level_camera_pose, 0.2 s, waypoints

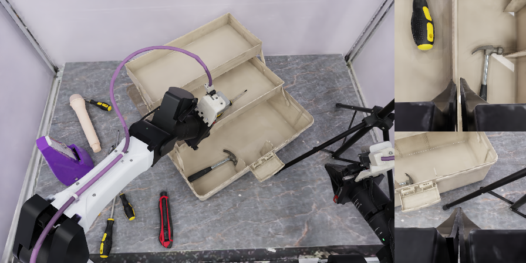R 294 596 211, -25 31 92, 96 0 27, 0. L 17 682 343, 63 64 44, 57 0 -82, 3. Camera 842, -1 89 45, 100 1 0
R574649303475531592596500527000 L504670336563564544557500418003

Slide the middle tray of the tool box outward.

L499671332562566542556499417000
